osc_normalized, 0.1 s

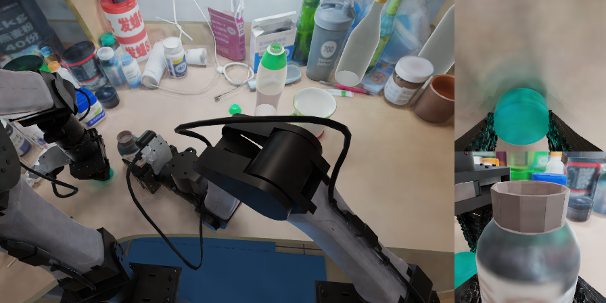R 267 269 45, 47 88 -3, 88 -47 0, 56. L 231 346 21, 1 0 -100, 87 50 1, 38. Camera -45 7 557, 54 8 -84, 9 -100 -4

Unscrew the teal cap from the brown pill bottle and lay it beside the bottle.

[0.002, 0.001, -0.004, 0.000, 0.000, 0.000, -0.78, -0.007, -0.001, -0.001, 0.011, 0.015, 0.001, -0.20]
